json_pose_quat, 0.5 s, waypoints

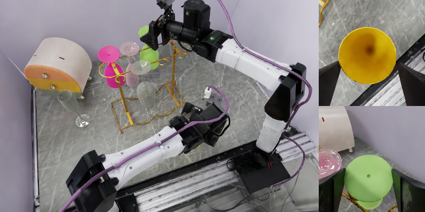R 489 -8 365, 76 64 -11, 64 -76 6, 75. L 156 -84 170, 49 -48 -73, -72 -69 -2, 91. Camera -85 147 833, 49 -16 -86, -32 -95 0
{"right": {"position": [0.489, -0.008, 0.365], "rotation": [0.208, -0.692, -0.274, -0.634], "gripper": 0.075}, "left": {"position": [0.156, -0.084, 0.170], "rotation": [0.134, 0.854, -0.369, 0.342], "gripper": 0.091}}

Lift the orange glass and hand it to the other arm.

{"right": {"position": [0.469, -0.008, 0.372], "rotation": [0.212, -0.689, -0.279, -0.634], "gripper": 0.035}, "left": {"position": [0.166, -0.093, 0.149], "rotation": [0.148, 0.851, -0.371, 0.342], "gripper": 0.092}}
